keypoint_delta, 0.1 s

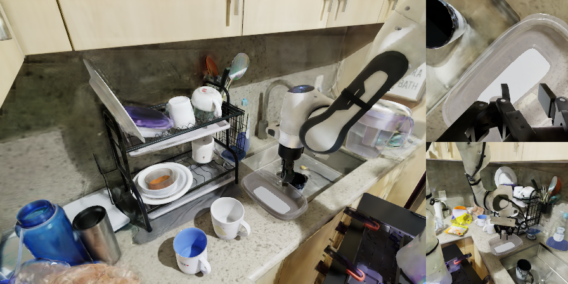R 253 524 602, 4 100 5, -18 6 -98, 39. Camera 791, -1 52 86, 100 1 0

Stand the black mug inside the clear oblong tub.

R535505531490500508495501498
